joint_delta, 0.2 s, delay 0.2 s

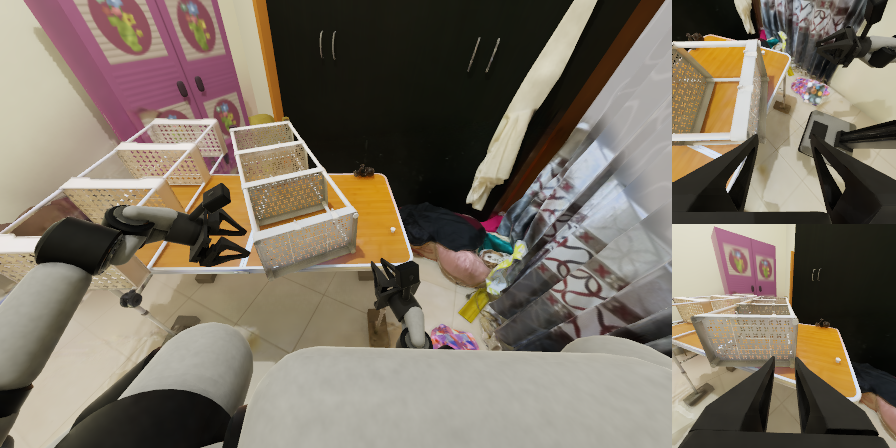R joints 45 36 -21 -142 -4 -4 5, 397 -36 194, 92 39 1, 39 -92 0, 24. L joints 42 63 68 -140 39 34 -80, 385 272 282, 30 -68 -67, -92 -40 0, 64. Torso joints 677. Base. Camera 66 60 657, 71 2 -70, 2 -100 0

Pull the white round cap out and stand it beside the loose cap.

R500500500500500500500501 L500500500500500500500501 B520499500
